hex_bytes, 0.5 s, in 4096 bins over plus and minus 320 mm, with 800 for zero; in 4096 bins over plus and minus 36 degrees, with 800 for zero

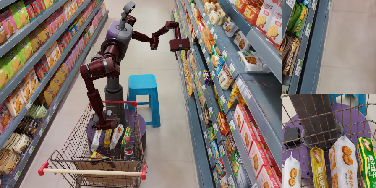R -205 1074 1300, 10 49 86, 96 16 -21, 72. L 331 900 1836, 10 67 -73, -99 6 -8, 72. Base. Head -8 34. Camera 921, 0 56 83, 100 0 0

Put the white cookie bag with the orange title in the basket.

8138037EA7EF8037F9371800800800800800800386800800800800800
